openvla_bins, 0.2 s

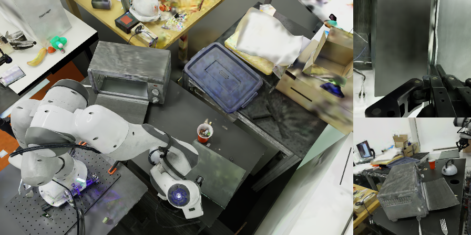R 84 308 1142, 23 21 95, 51 -86 7, 4. Camera 1299, 0 -45 -89

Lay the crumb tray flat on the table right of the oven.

123 139 155 128 126 125 0
